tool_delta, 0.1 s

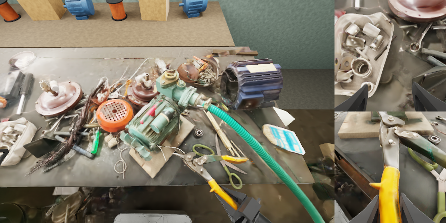R 164 509 -6, -60 45 66, 73 -3 68, 26. L -560 443 100, -12 72 68, 98 -3 21, 55. Camera 556, -1 87 50, 100 1 0

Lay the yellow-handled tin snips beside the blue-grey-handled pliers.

R517458505515501488474 L497453503505486499499
